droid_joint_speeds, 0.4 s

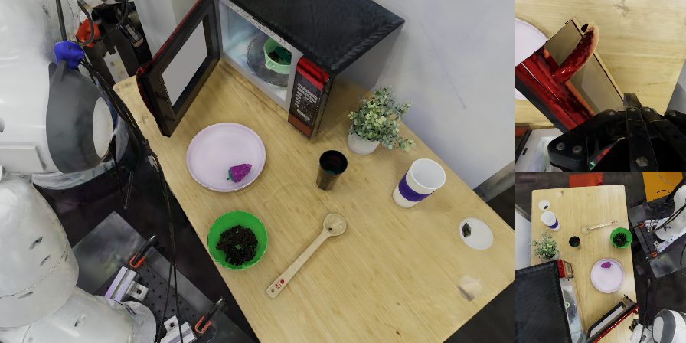R joints 14 20 32 -98 -24 119 68, 519 428 291, 18 -4 -98, 24 97 0, 0. Camera 172 -264 940, 35 29 -89, 64 -77 0

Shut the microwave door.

[-0.24, -0.28, -0.04, -0.45, 0.00, 0.35, -0.20, 1.00]
